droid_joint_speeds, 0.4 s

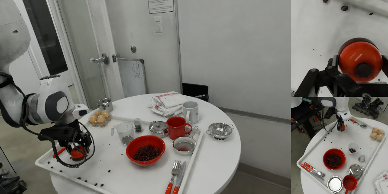R joints 7 33 4 -139 -21 172 8, 443 121 66, 0 0 -100, -41 91 0, 68. Camera 120 -516 576, 72 55 -43, 54 -83 -14

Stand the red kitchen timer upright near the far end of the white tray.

[-0.10, 0.19, 0.17, 0.50, 0.02, -0.35, -0.29, 0.66]
